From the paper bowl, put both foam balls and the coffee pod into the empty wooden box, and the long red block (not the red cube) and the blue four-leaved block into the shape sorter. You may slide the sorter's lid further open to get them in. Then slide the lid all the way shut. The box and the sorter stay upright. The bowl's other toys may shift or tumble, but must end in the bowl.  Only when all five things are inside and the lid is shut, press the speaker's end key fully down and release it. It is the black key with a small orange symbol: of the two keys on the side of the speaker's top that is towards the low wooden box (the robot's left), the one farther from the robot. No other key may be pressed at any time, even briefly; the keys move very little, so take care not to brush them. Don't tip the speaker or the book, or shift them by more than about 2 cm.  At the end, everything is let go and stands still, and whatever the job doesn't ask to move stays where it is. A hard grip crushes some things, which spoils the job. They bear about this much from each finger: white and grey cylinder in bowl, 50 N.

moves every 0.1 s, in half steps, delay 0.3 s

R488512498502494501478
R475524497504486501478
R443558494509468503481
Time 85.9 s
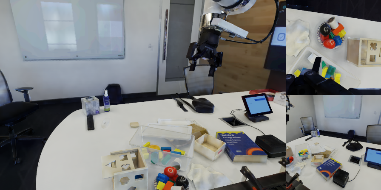C520 R558540407482593469408473471088e633452331

R414588490514452503492
R390616487516436502500
R377632486518428502500
R371636491520424503500
R369634496520424503500
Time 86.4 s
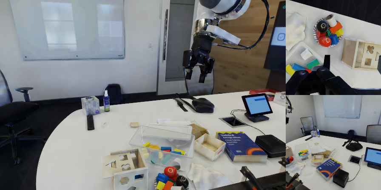C520 R548550405486595471416473452066e629453336

R366630499520422503500
R363628501519422505500
R359630501519422505500
R359632501519422507500
R369640503519422507500
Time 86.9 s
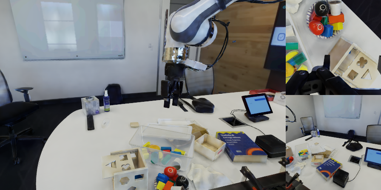C520 R523578400497598481453482414066e613460352

R379646504519422505500
R403646509519428505500
R421642511518432504500
R443624515515442506500
R459604519513450505500
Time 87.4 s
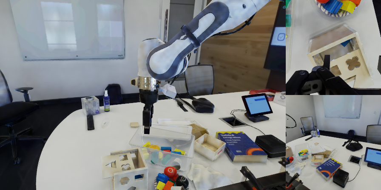C520 R505601398501600491495491401066e597471364

R472572519511464504500
R478548520510474502500
R481522516508484501500
R484506515508488503500
R484498515506492502500
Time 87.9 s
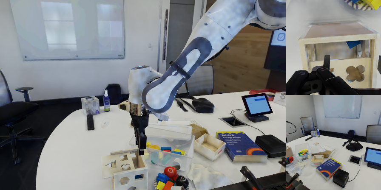C520 R500621398500600497523497403066e588482370

R486498514506494502500
R489498513506496500500
R489500513506496500500
R490500509
R493500506
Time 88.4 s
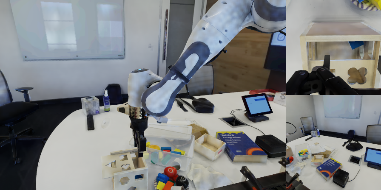C520 R499622399500600498526498404066e586484371

R497502503
hold
hold
hold
hold
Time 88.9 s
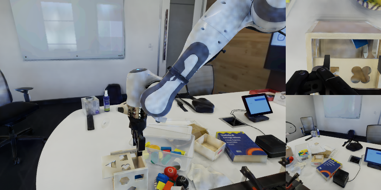C520 R498622400500600500528500404066e585484370

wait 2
R497516501
R494534504
R492552505
R492564505
R492566504
R493566502
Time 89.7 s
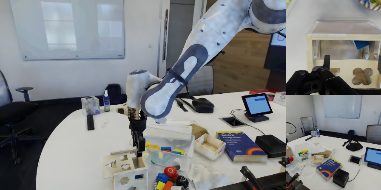C520 R497625400500600500528500404066e584486371

R489560500
R484556498
R459538491
R436524483
R418510478
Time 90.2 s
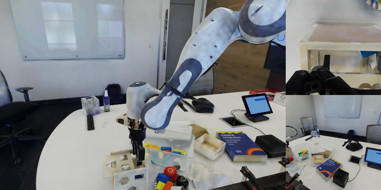C520 R497637400500600500529500404066e580494373

R413504476
R423502478
R432502481499504497500
R447502487497506497500
R459502489497506497500
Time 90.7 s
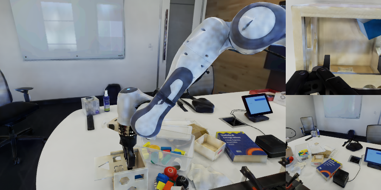C520 R484639396498600501530502405066e574501371

R475502493498506495500
R485500494495506496500
R493498495495506496500
R498498495495506496500
R500496494495506496500
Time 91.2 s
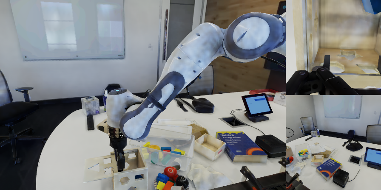C520 R477640395498600502530502405066e571506369

R500496494495506496500
R501496492495504496500
R501498492
R502500494
hold
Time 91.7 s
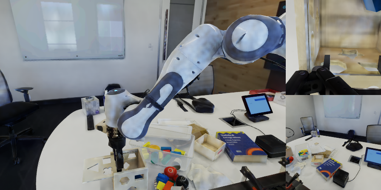C520 R476640395499600501529501404066e570507369

hold
hold
hold
hold
hold
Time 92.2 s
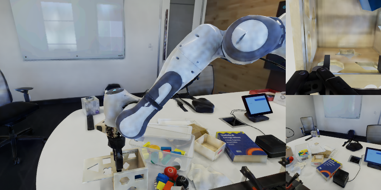C520 R477640394500600500527500404066e570506369

R506482502500500500509
R511466504500500500509
R521438506502498501507
R531412507502496501500
R570390500505476504500
R608380495507458505500
R661410485511446506500
R699444475514440509500
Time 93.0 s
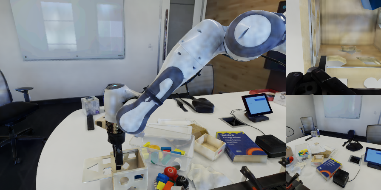C520 R477632396498600500529501404076e574500370

R724476466515438510500
R734494454515438510500
R734500450515438512500
R728502450515438512500
R709512454515440512500
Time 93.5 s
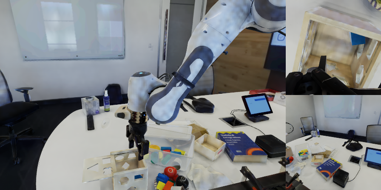C520 R503624395493600504559507419076e588481369

R685522455512444513500
R627512457507460511500
R591514455503468510500
R567518457503470510500
R549520460501474509500
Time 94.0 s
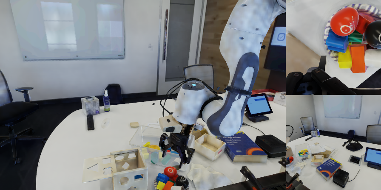C520 R539631391487599509582516445076e595473365

R540522461500478506500
R525514467498486506500
R516504474498490506500
R511498476496494505500
R506492477496496505500
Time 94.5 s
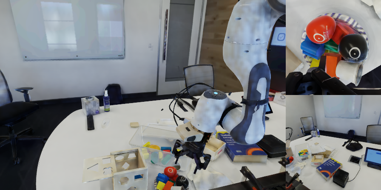C520 R548635389483598510588519456076e587475358

R506492477495496507500
R506490477495496507500
R508492479496498505500
R506496483
R502496490
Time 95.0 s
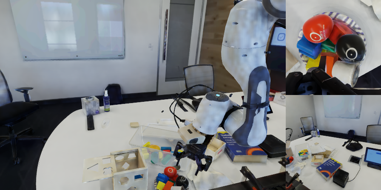C520 R549635388482598510588521458076e585476357

R500496496
R498496499
R499496502
R499496502
R499496502
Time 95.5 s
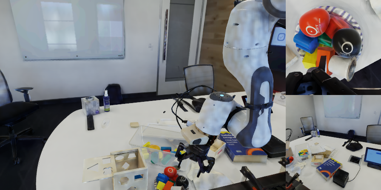C520 R549635386480598508588521458076e584477357

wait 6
R499516502
R494532504
R488556508
R481580512
R474586514
R472588511
R473582509
R474574507
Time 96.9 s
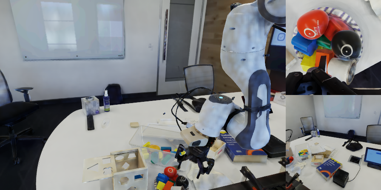C520 R549640386481598508588520458076e581481357

R476568506e458566514
R476564506e465562515
R480558503
R484552503
R488540504
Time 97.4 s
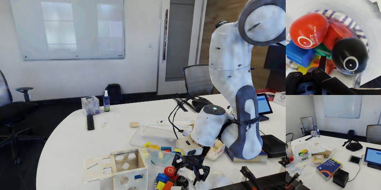C520 R547649387482598509589520458076e574490358

R490532505
R490524505
R490520505
R490520505
R490520505
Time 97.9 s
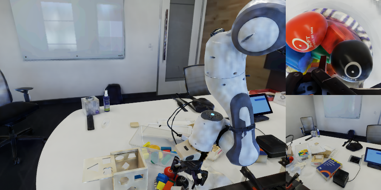C520 R547653387482598508589520459076e571494359

R493518502
R496514500
R497508501
hold
hold
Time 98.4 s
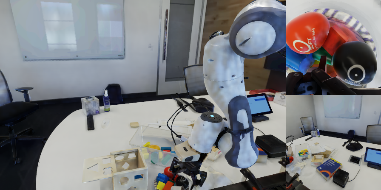C520 R546656388481598508588521458076e570496360

R498496499
R501496498
R501496498
R501496498
R501496498
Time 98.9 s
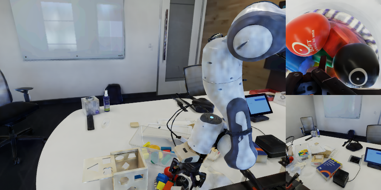C520 R545656388480598508588521458076e570498360

R501496498
R501496498
R501496498
R501496498
R501496498
R501496498
hold
R503498499
R504498500
R504500500
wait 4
R500500500501500498460
R500500500501500498460
R500500500501500498460
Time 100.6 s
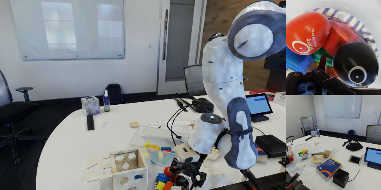C520 R545656388480598508588521458074e570497360

R502500501501500498460
R502500501501500498460
R502500501501500498460
R502500501501500498460e507494509
R502500501501500498460e509494510
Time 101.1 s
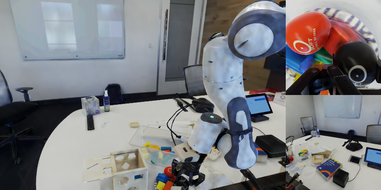C520 R545656388480598508588521458046e570497360

R503484499
R505468498
R504442500
R504418501
R504378506496502500490
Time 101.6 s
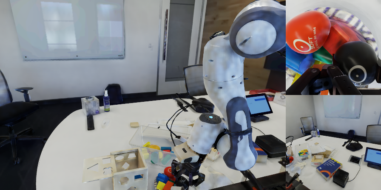C520 R545654387482598509589520458046e574492360

R507346509494502498490
R523350530492506497490
R537368550497506497490
R551392564499508497490
R552418560e634442513
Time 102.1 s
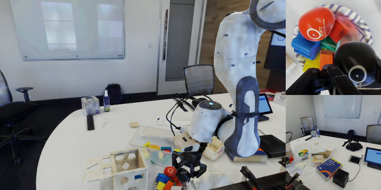C520 R545638387484599506589517457046e587479363

R571446580497504497490
R589468605496506494490
R603482630494506493490
R609492645495506496490
R604498651495506496490
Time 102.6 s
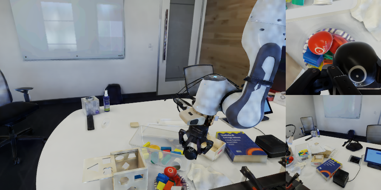C520 R557623401489599506587512453046e615466369

R596500655494508498490
R587516656494508498490
R583532656494508500490
R574558647494508500490
R566578638494508500490
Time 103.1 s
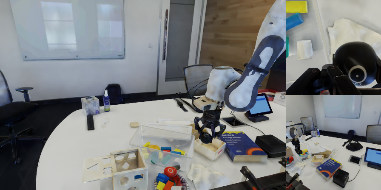C520 R582621427497600504586504449046e630466375

R551588615494506500490
R538588599496504500490
R522574579
R513558562
R503540548
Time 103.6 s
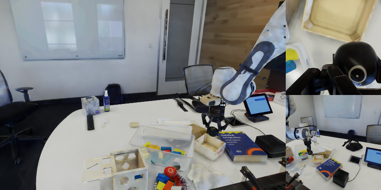C520 R598629446500600500583500445046e636474385

R501526537
R499518532
R500516528
R500514528
R499514525
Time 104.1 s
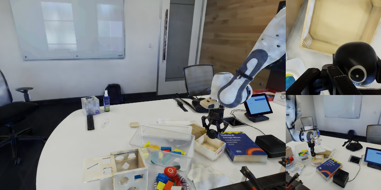C520 R599635451500600498583499444046e638480392

R501514522
R499512515
R499508508
R496504505
hold
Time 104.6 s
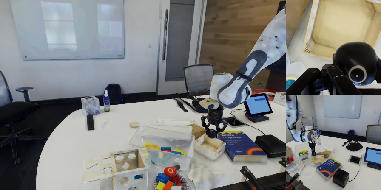C520 R600636454500600499584500445046e638482393

R498496499
R498496499
R499496497
R499496497
R499496497
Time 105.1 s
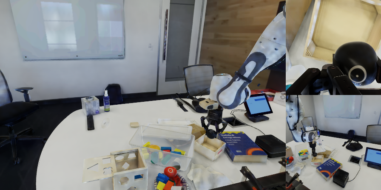C520 R600637455500600499584500445046e638483394

R499496497
R499496497
R499496497
R500496496
R500496496
R500496496
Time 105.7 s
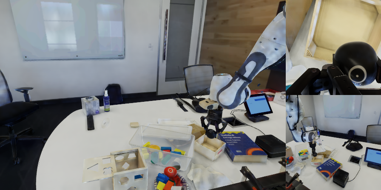C520 R599637455499600500583500445046e638483394

R501496496
hold
hold
hold
hold
hold
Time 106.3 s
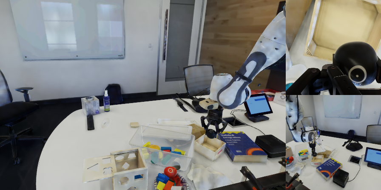C520 R599636454499600500583500445046e638483394

hold
R497516503
R493530506
R491546507
R490560511
R491568514
R494572517
R496572518
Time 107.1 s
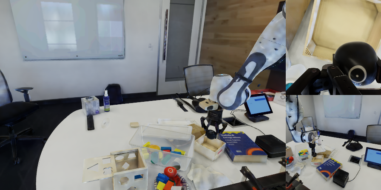C520 R599639453500600500583500445046e637484395

R496572518
R496570518
R496570518
R496566516
R496564516
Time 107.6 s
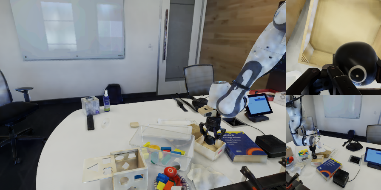C520 R599648453500600499583500445046e635490399

R498554512
R499548508
R499536508
R498528510
R498520512
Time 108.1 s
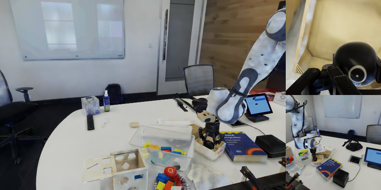C520 R598656453499600499583500445046e633496402

R499518515
R500518513
R500518511
R499518508
R498514506
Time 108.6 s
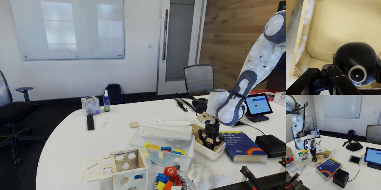C520 R598657453499600500583500445046e633498403

R499508504
hold
hold
R500496500
R500496500
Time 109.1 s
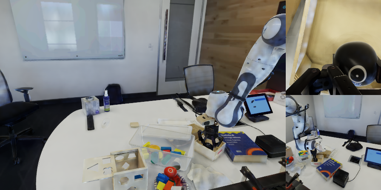C520 R598660454499600500583500445046e633500404

R501496498
R501496498
R501496498
R501496498
R501496498
R501496498
R501496498
R501496498
R501496498
R501496498
R501496498
R501498496
R501498496
R501500496
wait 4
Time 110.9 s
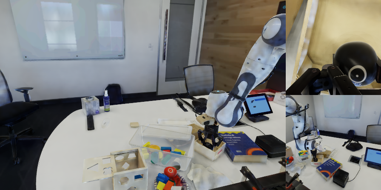C520 R598659455499600500583500445046e632500404

hold
R500500500500502500520
R500498500500502500520
R501498498500502500520
R500496500500500500513
R501482498
R501466496
R502440494498502499500
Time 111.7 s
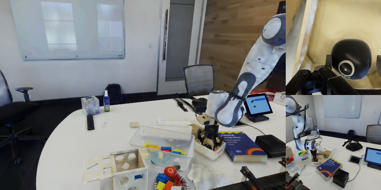C520 R598659455499600500583500444065e633499404

R501418492498506499500
R495378483496528500500
R489344472496550500500
R460356430496568500500
R433380386494578498500
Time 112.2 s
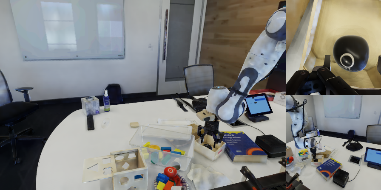C520 R597650455499600502581502442065e632491399

R410426345494578498500
R394462326492574497500
R387482326496572499500
R390492336498572499500
R393494345500572500500
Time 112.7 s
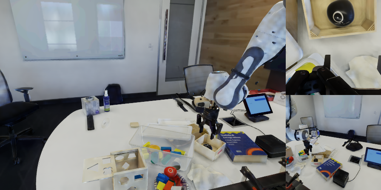C520 R584630438500600500548501412065e627475385

R393494352502572501500
R390494353502572501500
R388496354502572501500
R393504362502568501500
R398510373502564501500
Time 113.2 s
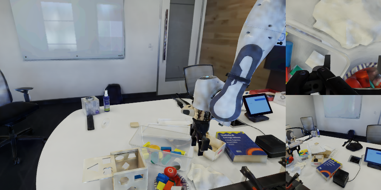C520 R562630406500600500505499400065e610470372

R417516397502556501500
R431522417499548502500
R451524448499536502500
R464526470500526500500
R477524492500516500500
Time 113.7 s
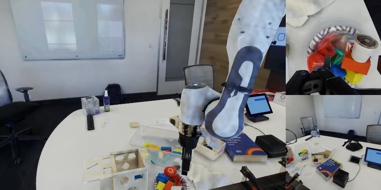C520 R544630380500600501468501405065e597469360

R484522503500510500500
R486520508
R486518508
R485518507
R485516505
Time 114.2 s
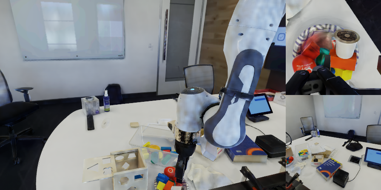C520 R541631376500600501458501409065e593470356

R486516503
R490512503
R495508502
hold
hold
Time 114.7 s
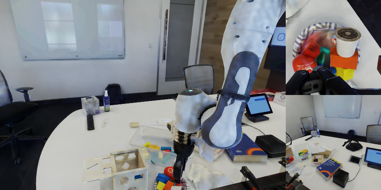C520 R539633376500600501456501410065e592471357

R504496501
R503494499
R503496499
R503496499
R503496499
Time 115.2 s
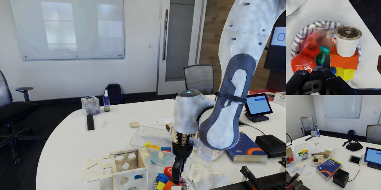C520 R539634377500600501457501410065e591472357

R503496499
R503496499
R503496499
R503496499
R503496499
R503496499
R503496497
R503498497
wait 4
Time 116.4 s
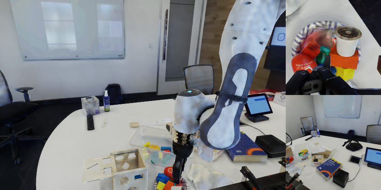C520 R539634377500600501457501410065e591472357

R500516500
R499532502
R497558501
R497582503
R495588502
R490586505
R487578506
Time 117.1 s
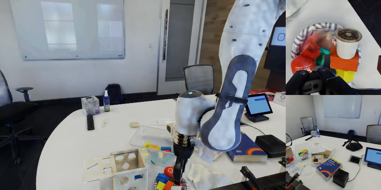C520 R540637376500600501457500410065e589474358

R486570508
R486564508
R489562507
R490556505
R492550504
